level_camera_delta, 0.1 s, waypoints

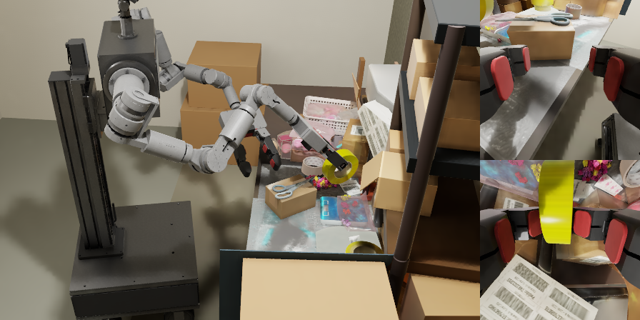R 373 1139 1665, 65 73 23, -34 0 94, 21. L 89 1226 1734, 34 43 -84, -93 1 -37, 106. Base. Camera 1311, 0 56 83, 100 0 0

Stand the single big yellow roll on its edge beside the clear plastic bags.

R500476498500499499491 L500500500500500499500 B500500500
